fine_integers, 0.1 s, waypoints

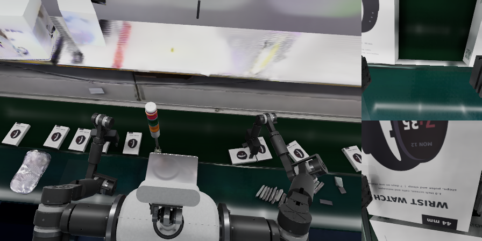R 532 -456 28, -25 -4 -97, 95 15 -26, 80. L 483 436 93, -1 0 -100, 4 -100 0, 80. Camera -94 -28 1303, 55 2 -84, 7 -100 2
53184,-45566,2783,-19176,-22502,2905,8000,48270,43603,9327,-31376,-558,115,7999

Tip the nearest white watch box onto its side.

51996,-45786,2693,-19989,-21697,2800,8000,48273,43595,9325,-31367,-541,117,7999
